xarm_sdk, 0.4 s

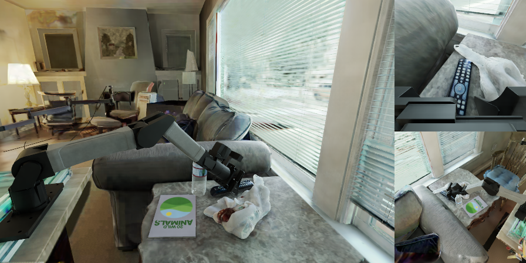R 619 211 13, 72 27 -65, 33 -94 -2, 74. Camera 281 -484 504, 25 93 -28, 97 -26 0
arm.set_servo_cartesian([619.2, 211.4, 13.4, -178.0, -49.7, 17.7])
arm.set_gripper_position(846)

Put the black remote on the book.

arm.set_servo_cartesian([617.0, 202.9, 19.3, -179.8, -47.8, 18.6])
